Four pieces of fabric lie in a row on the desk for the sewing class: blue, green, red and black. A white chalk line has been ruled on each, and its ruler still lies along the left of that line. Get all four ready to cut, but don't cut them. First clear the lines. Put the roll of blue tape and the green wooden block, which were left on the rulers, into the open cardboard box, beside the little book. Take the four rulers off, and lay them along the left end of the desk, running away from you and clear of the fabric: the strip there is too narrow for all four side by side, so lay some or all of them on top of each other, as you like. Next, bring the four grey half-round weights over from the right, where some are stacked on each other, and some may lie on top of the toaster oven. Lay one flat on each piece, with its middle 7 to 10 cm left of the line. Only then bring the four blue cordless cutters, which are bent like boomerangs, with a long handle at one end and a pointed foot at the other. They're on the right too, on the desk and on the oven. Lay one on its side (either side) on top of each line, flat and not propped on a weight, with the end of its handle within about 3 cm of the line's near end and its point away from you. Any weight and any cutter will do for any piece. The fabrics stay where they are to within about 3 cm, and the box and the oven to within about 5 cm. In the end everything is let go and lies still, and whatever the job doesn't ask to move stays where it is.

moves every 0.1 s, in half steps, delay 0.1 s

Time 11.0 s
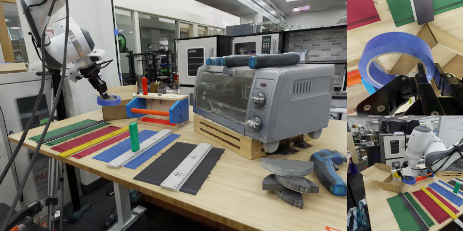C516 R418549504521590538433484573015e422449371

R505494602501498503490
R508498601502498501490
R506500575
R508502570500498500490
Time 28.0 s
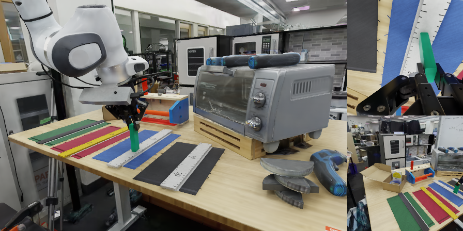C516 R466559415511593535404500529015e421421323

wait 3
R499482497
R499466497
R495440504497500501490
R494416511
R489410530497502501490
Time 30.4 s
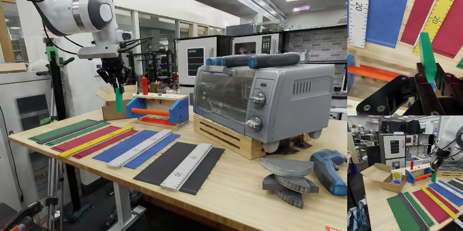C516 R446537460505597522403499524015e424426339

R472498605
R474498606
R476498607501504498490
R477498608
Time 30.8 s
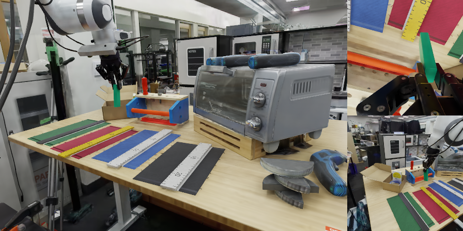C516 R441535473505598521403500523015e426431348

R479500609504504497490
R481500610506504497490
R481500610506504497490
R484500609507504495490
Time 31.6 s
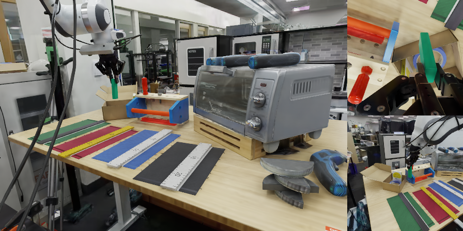C516 R432532500505596527402499520015e426444366

R491506613507506495490
R491516613507506495490
R490522614507506495490
R494544605509506496490
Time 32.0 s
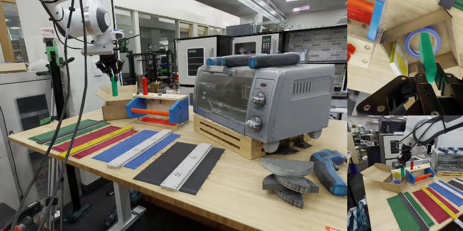C516 R428532514505595531402499519015e424455375

R497560596510508494490
R506582571507508495490
R511592549505508494490
R515568532505508496490
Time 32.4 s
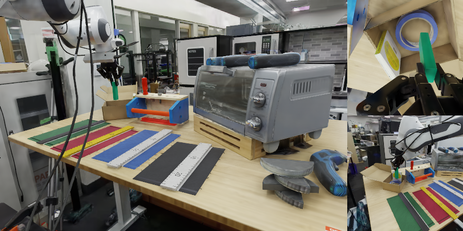C516 R425540524505594533402499519015e422468383

R516558526506508497490
R515548524506508497490
R514544521507508495490
R512540520507506495490
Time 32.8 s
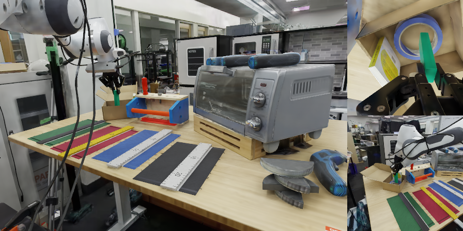C516 R426550525506595532402499519015e422475385

R513536518507506495490
R511532517506506497490
R512528515506508497490
R512526515508508497490
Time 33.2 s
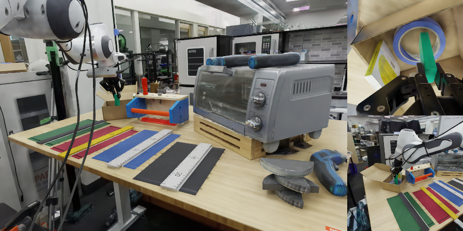C516 R426555525506595532402500519015e422477386

R512520515508508497490
R512520515506506497490
R511522513506506497490
R511520513506506497490
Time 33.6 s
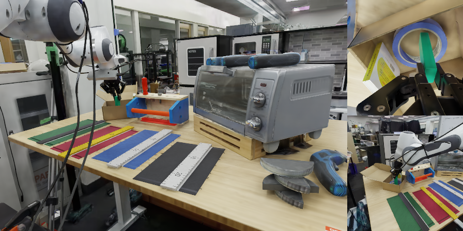C516 R426557526506594532402499519015e422478386

R511520513506506497490
R511516513506506497490
R511512513506506497490
R511508513506506497490
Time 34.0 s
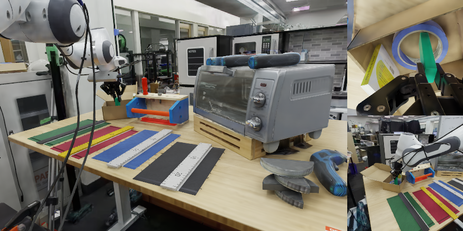C516 R426559526505594532402499519015e422479387

R512506511506506497490
R512506511506506497490
R511508510505506496490
R506506505
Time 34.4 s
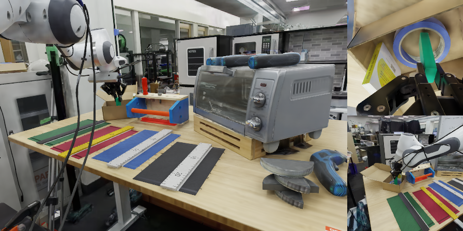C516 R427559527507594534402500521015e422480387

R503504504
hold
hold
hold
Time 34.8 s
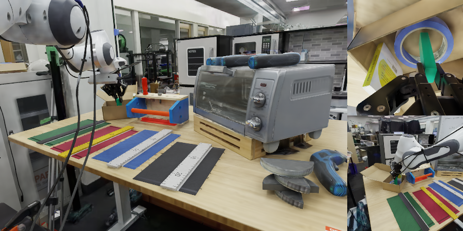C516 R427560527508593535403501522015e422480387

hold
hold
hold
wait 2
R498500499499500502518
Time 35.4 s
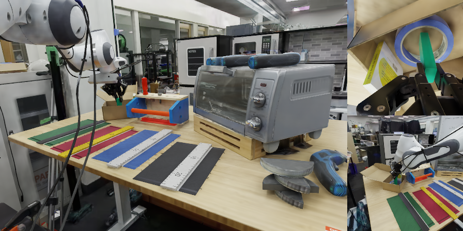C516 R427560528509593535403501522015e422480387

R498500499499500502518
R499500497499500502518
R499502497499500502509
hold
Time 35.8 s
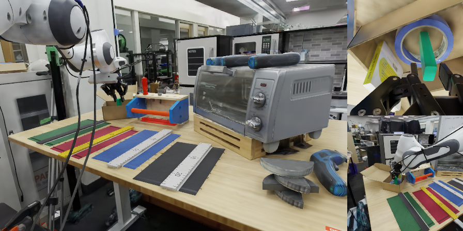C516 R427560528509593535403500522033e422480387

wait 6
R499470497
R499442497
R502416492497500501510
R505400482495500502510
R511402463495500502518
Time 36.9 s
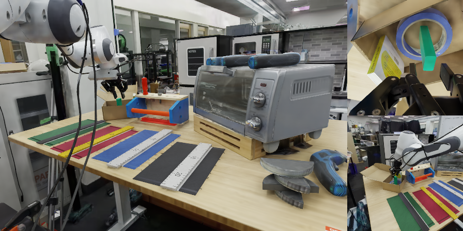C516 R428554528509593536403500523040e422478386

R519412447494500503510
R531438424492500503516
R537460404489498503508
R540478390489498503507
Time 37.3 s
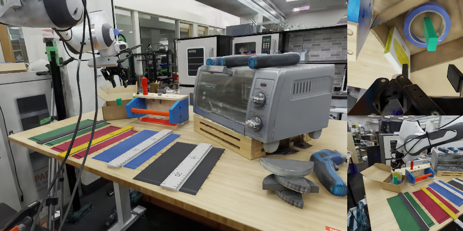C516 R432541525509593535403500526058e423470383

R538488384490498502500
R536498384492498503500
R534504383494496503500
R534508384494496503500
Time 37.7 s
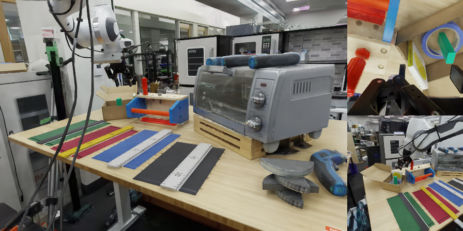C516 R440540513509595530404500528062e427458376

R535508385495498502500
R535508385496498503500
R534508387496498503500
R534508387496498503500
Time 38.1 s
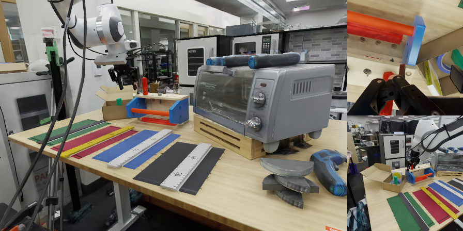C516 R446542502508596527405500530062e429450370

R536506388496498503500
R535506390496498503500
R536504392496498503500
R535504394496498503500
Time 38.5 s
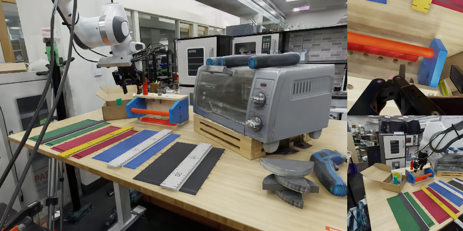C516 R454545487507597523405500532062e431442362

R537504395496500503500
R537504395
R538506398497500501500
R539506396
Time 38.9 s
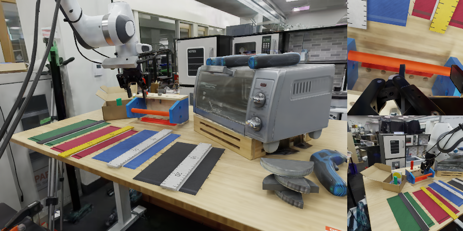C516 R461548475506598519406499534062e433437356

R540506399497500501500
R540504397497500501500
R541504400497500501500
R541504400499500502500
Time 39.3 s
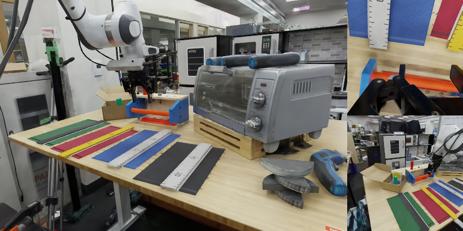C516 R468550462505599515407499536062e433434351

R540504401499500502500
R540504401497500501500
R542504402
R541504404498500499500
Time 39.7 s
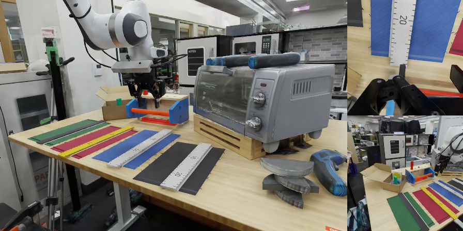C516 R475553450504599511408499538062e434431346

R539506403500500500500
R539506403500500500500
R539506403500500500500
R541504404498500499500
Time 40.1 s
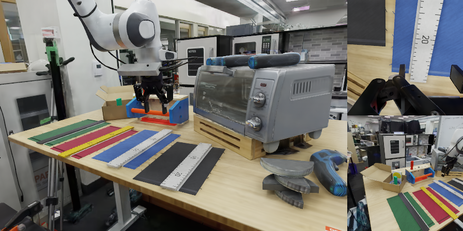C516 R482555437503600508408499540062e434429342

R540504406498500499500
R539504408500500500500
R539504408500500500500
R539506408500500500500
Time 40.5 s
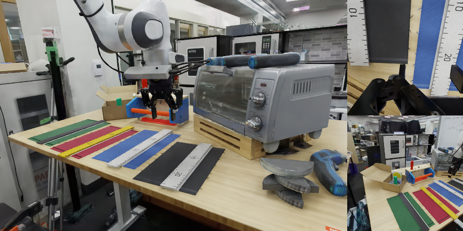C516 R490557424502600505409500542062e435428338

R539506408500500500500
R538508409500500500500
R538508409
R537512411500500500500
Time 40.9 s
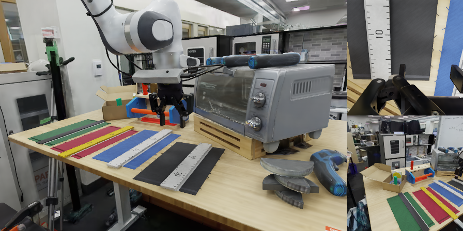C516 R497560412501600502410500544062e436427335

R537514413
R524508438
R520512445
R516514452504498497500
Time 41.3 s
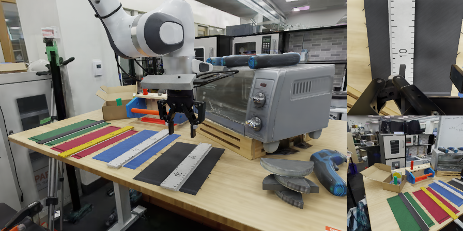C516 R503563401500600500411500546062e438427333

R518516453
R512512464
R510516472503498499500
R508520480
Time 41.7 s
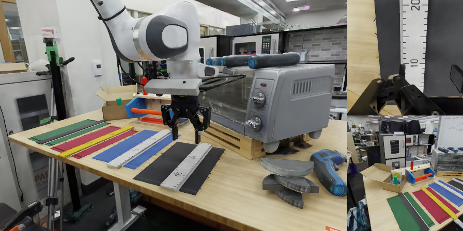C516 R506565395500600500411500546062e439427332

R508524481
R508524484
R508524484
R508522484
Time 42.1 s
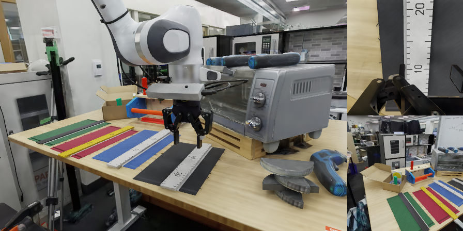C516 R506568393499600499412499547062e440427333

R508520484
R507518486502496496500
R507512488
R505508491
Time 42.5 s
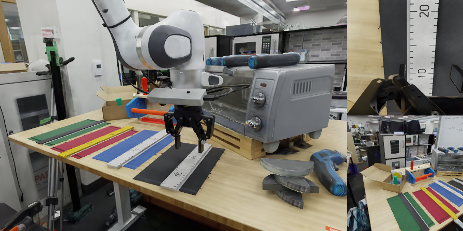C516 R507570392499600499412499547062e441428334

R505504491
R505502494
R505502494
R504502493
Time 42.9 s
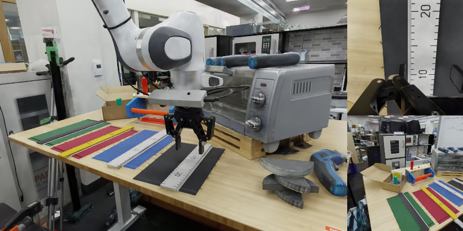C516 R507571392499600499412500547062e441428334

R501502494
R498500495
hold
R498496499
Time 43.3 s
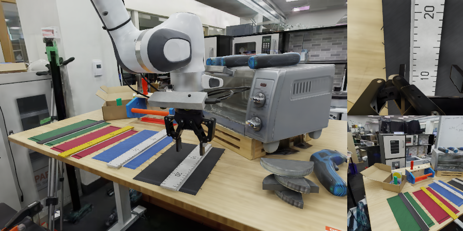C516 R508572391500600500411500545062e442428334

R500494500
R500494500
R500494500
R500496500
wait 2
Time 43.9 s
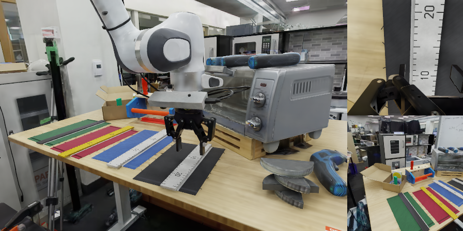C516 R508571391500600500411500545062e441428334

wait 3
R497512496
R497522496
R499530497
R502532501
R505534503
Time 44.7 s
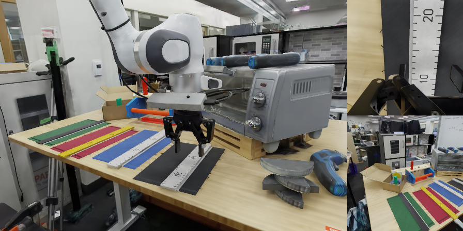C516 R507573390500600500411500545062e441428334

R506536505
R508536506
R507530508
R507528508
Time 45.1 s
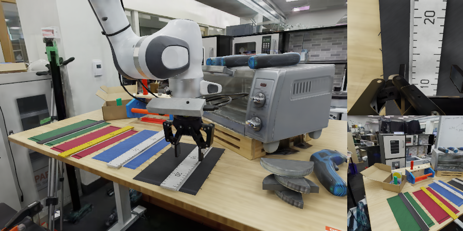C516 R507576390500600499411500545062e443429335

R507526508
R509522509
R509518509
R509516509
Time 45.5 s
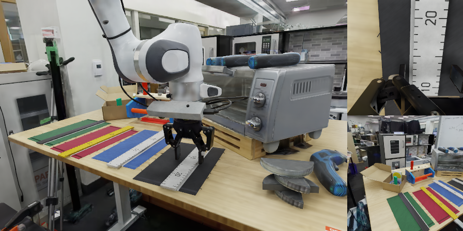C516 R507577389500600499411501545062e444430336

R509514509
R509514509
R509514509
R507514508
R507510508
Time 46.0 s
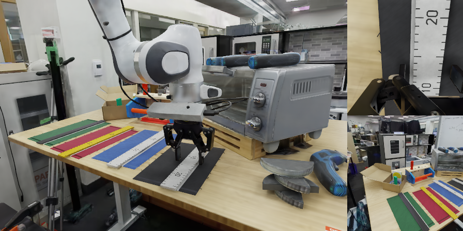C516 R507578389501600500411501545062e444430337

R504506509
R503502508
R501498507
R498498504
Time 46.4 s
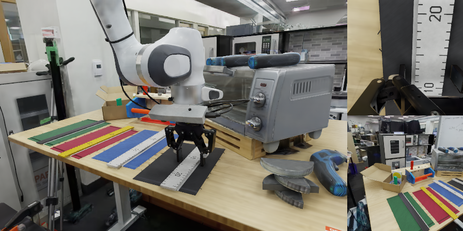C516 R508579390501600500411501545062e445431338

R496498503
R496498500
R496498498
R496498498
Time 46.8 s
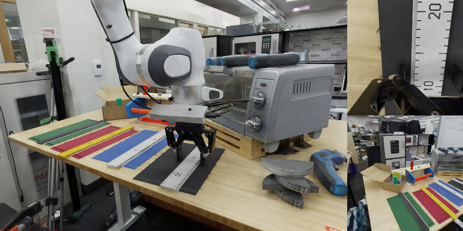C516 R508579391501600500411501545062e445431338

R497498496
R497498496
R497498496
R496498498
R496498498
R496498498499500502460
R496498498499500502460
R497500496499500502460
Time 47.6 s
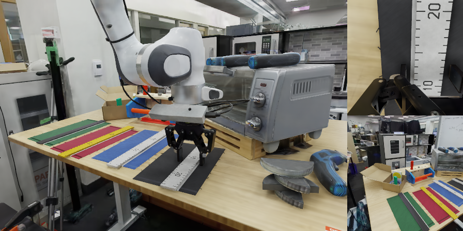C516 R508579391501600500411500545054e445431338

R499504493499500502460
R500506491499500502460
R500506491497500501460
R499506493497500501460
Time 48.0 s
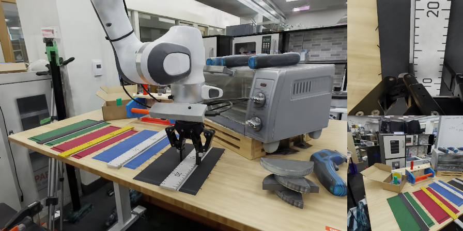C516 R508578391500600501411500545040e445431338

R499506493
R499506493
R499506493
R499506493
R499506493
R499506493
R499506493
R499506493
R499506493
R499506493
R499506493
R499506493
R499506493
R499506493
R499506493
R499506493
R499506493
R499490493
R499474493
R489448499
R482424509
R466410530
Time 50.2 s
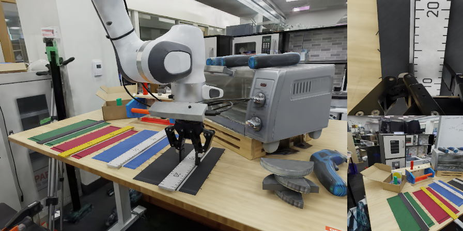C516 R507577390498600499411499545040e444430337

R453406547503502495490
R434416560504502493490
R423430566504504493490
R415446564503504495490
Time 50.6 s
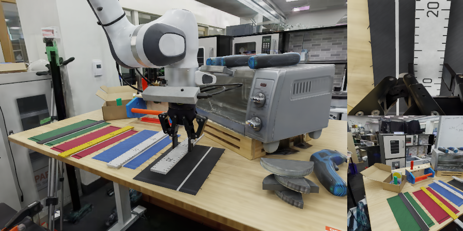C516 R501568395497600499411498545040e439427333

R414456561503504495490
R417462560501504494490
R418466561502506492490
R418466561502506492490
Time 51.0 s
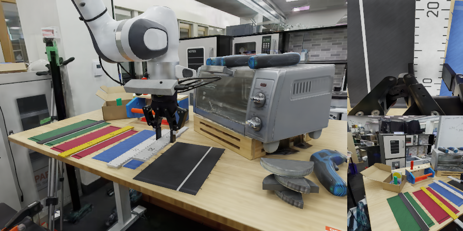C516 R489565403497600499411498545040e434426333

R418468561504506493490
R418468561503506495490
R418468561503506495490
R418468561503506495490
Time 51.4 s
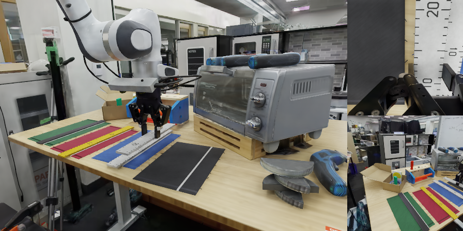C516 R477565411497600498411498546040e431425334

R421466565504504493490
R422466567504504493490
R423466570504506493490
R422466572503506495490
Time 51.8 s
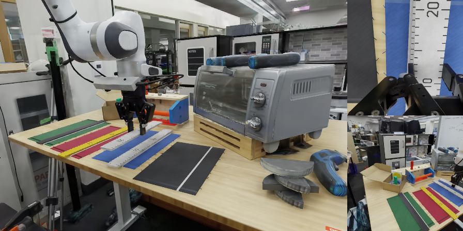C516 R465564418498600498411499546040e429425336

R423468575503506495490
R423472575503506495490
R423476577503506495490
R422480576503506495490
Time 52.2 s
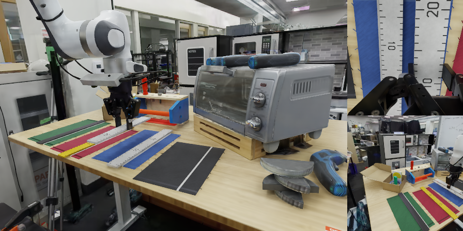C516 R454562426498600499412499547040e426426337

R421482578503506495490
R421482578503506495490
R420482580503506495490
R420480580502506496490
